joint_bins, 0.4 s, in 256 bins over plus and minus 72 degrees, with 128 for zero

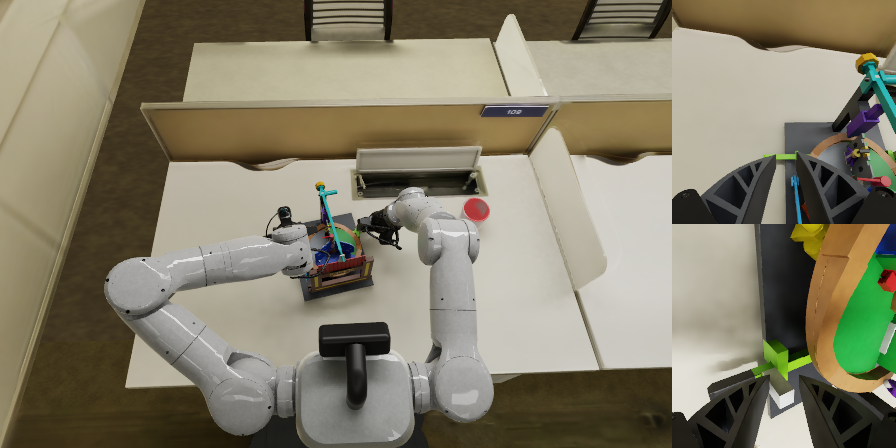R joints 17 -87 -88 -66 -8 -27 -34, 552 -78 54, 17 54 -82, -19 84 51, 23. L joints -37 -44 30 -127 -160 -6 73, 447 149 254, 63 12 -77, 21 -98 1, 26. Camera -106 45 1272, 48 -3 -87, -4 -100 1

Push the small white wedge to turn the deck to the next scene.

125 133 124 135 121 125 121 65 128 128 128 128 128 128 128 75
